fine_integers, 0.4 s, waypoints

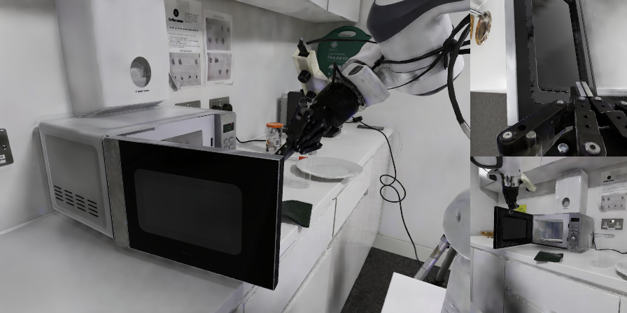R 345 84 230, 48 60 -64, 4 -74 -67, 0. Camera 96 588 395, 55 -79 -29, -82 -57 0
34509,8350,22985,-23388,1862,-6093,0

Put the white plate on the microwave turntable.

34235,-7359,20839,-21627,6883,-7552,4
